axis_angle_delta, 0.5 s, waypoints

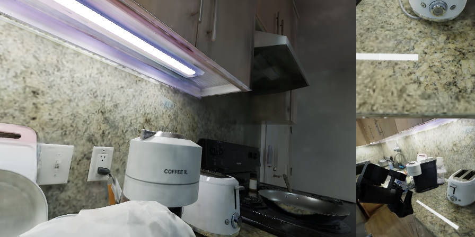R 336 1 217, 74 0 -67, 2 -100 1, 74. Camera 398 542 295, 70 -70 15, -71 -69 11

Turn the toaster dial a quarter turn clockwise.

position: 4.5 -1.6 -1.3; rotation: -0.56 -0.72 0.41 6.9; gripper: 6.8
